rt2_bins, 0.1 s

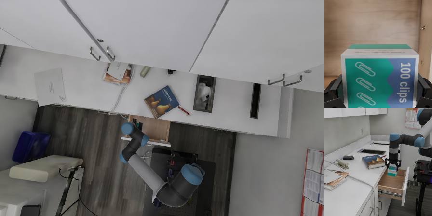R 419 452 55, 1 0 -100, -100 1 -1, 68. Camera 479 235 1349, 9 1 -100, 13 -99 0

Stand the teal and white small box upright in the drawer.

0 128 128 126 128 128 128 173
